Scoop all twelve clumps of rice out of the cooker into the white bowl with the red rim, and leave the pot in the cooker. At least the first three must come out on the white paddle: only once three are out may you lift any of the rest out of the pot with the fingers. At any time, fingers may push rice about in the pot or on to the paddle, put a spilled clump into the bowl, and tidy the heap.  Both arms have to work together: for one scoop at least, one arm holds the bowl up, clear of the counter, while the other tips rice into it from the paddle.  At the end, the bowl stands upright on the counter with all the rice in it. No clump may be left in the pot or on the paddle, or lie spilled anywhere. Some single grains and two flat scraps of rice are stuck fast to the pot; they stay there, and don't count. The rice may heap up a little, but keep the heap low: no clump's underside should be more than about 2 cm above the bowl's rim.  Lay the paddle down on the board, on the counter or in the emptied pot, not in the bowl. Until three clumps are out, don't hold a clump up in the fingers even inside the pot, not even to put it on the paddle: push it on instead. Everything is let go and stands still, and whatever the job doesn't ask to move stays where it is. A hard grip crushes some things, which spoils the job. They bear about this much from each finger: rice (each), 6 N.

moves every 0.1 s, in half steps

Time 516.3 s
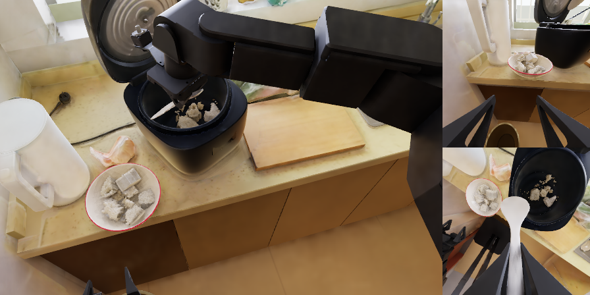C557 R483618352489599508561500579017e564570329 L444675284467524591594500534070e482664166

R559546569494510492490
R560558565492510491490e516498501
R549580546488508490490e504506501
R549584539492508485490
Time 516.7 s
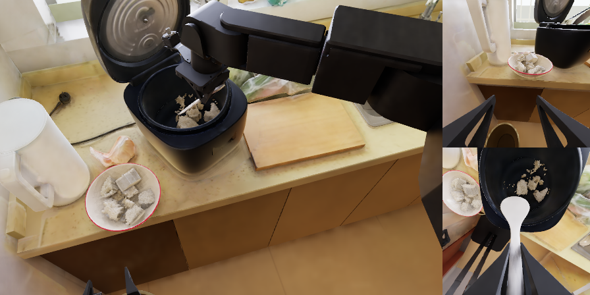C557 R494628364495600505565500576017e567571329 L444675284467524591594500534070e482664166

R537580530494506492490
R538600519492506491490
R515598513480504482490e444530498
R489576516472502475490e386520484
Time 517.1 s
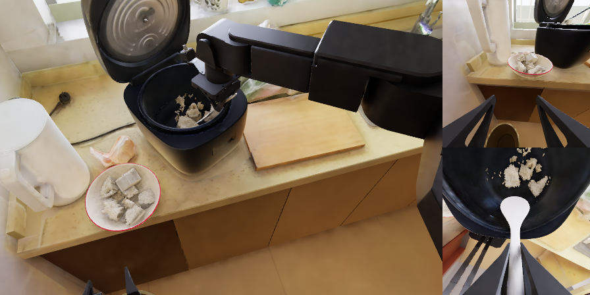C557 R500643369504600496567500575017e564576330 L444675284467524591594500534070e482664166

R471534514487502482490
R468512501
R497510495
R501512496
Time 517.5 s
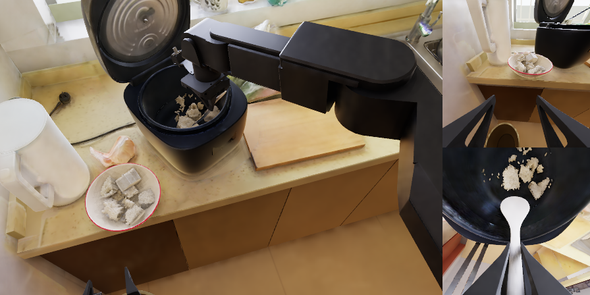C557 R496644371509599494567498574017e553576328 L444675284467524591594500534070e482664166

R500512494
R498512491
R496510491
R498510491
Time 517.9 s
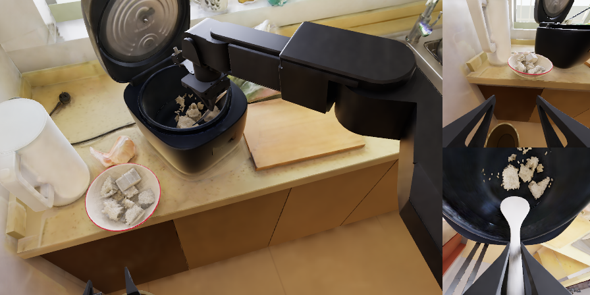C557 R496645371509599493568499574016e553576328 L444675284467524591594500534070e482664166

R498510493
R497506495
R497502497
hold
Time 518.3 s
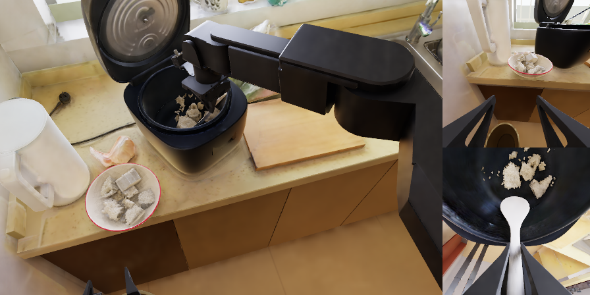C557 R496646370509599493568499574016e553577328 L444675284467524591594500534070e482664166

hold
R496504501497500497490
R493506504493500494490
R485510510493502494490
R484508506e447494482
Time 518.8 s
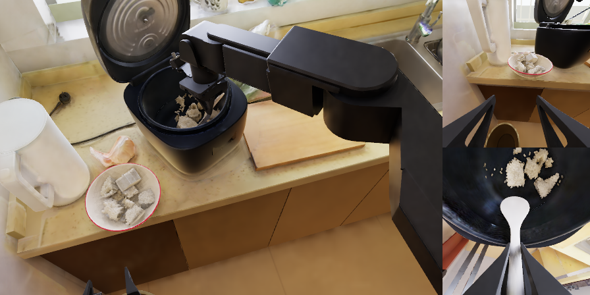C557 R495648370511598486567503574016e548578326 L444675284467524591594500534070e482664166

R497506512504502495490
R502502513506500495490
R497502512
R490504507
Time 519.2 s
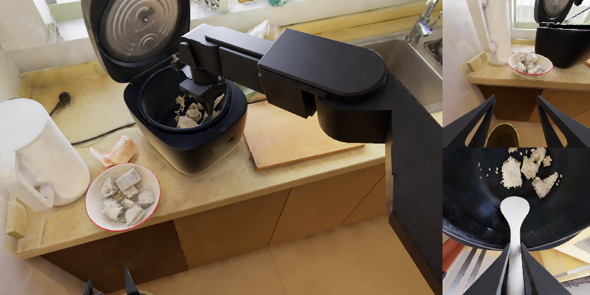C557 R495649371513598487568501574016e544578325 L444675284467524591594500534070e482664166

R489510503
R493516504e474504490
R493516504e476502491
R494512507506498495490
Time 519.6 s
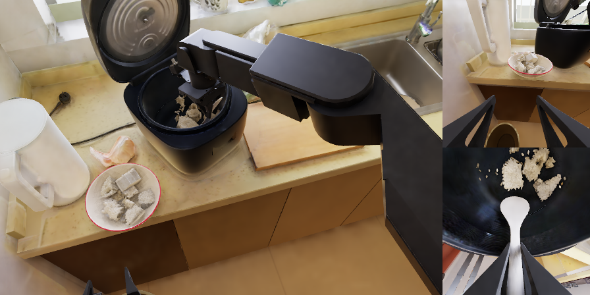C557 R495652372513598487567501574016e541579324 L444675284467524591594500534070e482664166

R488510505506498500490
R489514501506496500490
R489514501507494498490
R486512498507494496490
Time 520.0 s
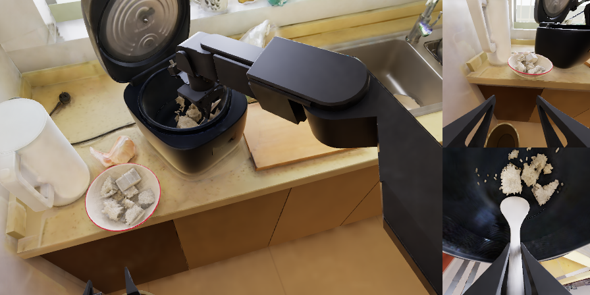C557 R493654373513599491566498575016e540580324 L444675284467524591594500534070e482664166

R482512499508494500490
R483512501510492503490
R491510504509492505490
R493510502508490507490
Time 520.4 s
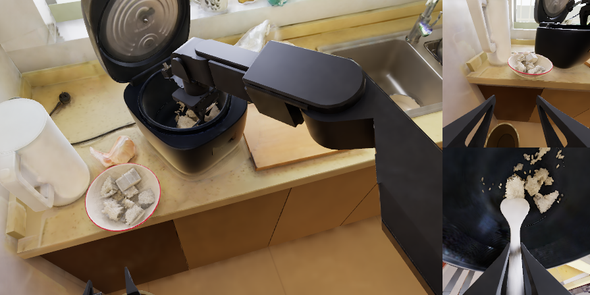C557 R490656373509600498563496578016e539581324 L444675284467524591594500534070e482664166

R498510506508492507490
R505506512508494507490
R502504513508494507490
R499504512507494506490
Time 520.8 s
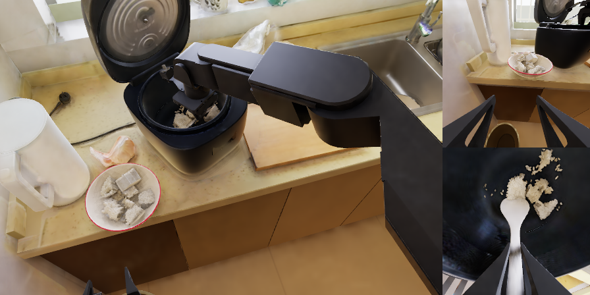C557 R488658375504600503559495580016e541581324 L444675284467524591594500534070e482664166

R499504512507494506490
R498508514507494506490
R500510515507494506490
R500510515506496508490
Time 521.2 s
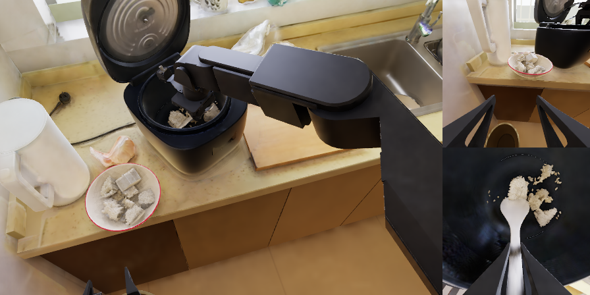C557 R486660376498600508555495583016e542581325 L444675284467524591594500534070e482664166

R503504511505498506490
R510500509
R508498507
R505498504
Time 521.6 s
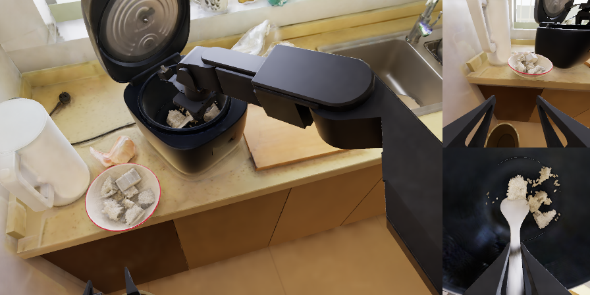C557 R486660377496600508555495583016e543582325 L444675284467524591594500534070e482664166

R505498506
R505496506
R505496506
R503496505
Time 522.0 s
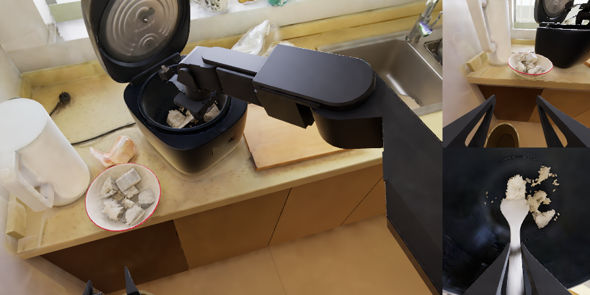C557 R487660377497600509555494583016e543582325 L444675284467524591594500534070e482664166

R501496502
hold
hold
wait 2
R497504503
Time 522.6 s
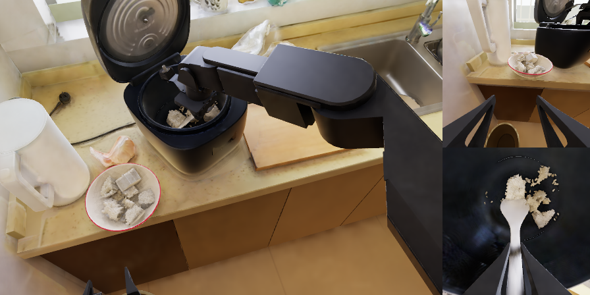C557 R487660377496600509555494583016e543582325 L444675284467524591594500534070e482664166

R491510508501498502490
R490512505
R488518505
R480518503498496501490
